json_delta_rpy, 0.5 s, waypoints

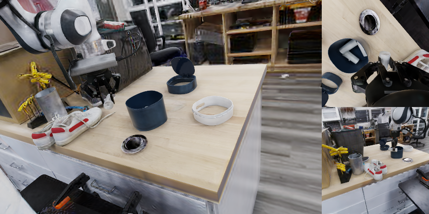R 449 144 127, 0 2 -100, -65 76 1, 29. Camera -24 -415 431, 72 52 -47, 48 -85 -21

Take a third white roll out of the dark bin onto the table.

{"arm": {"position": {"x": -65.6, "y": 26.0, "z": -52.5}, "rotation": {"roll": 0.9, "pitch": -2.1, "yaw": -24.7}, "grip": 0.00}}
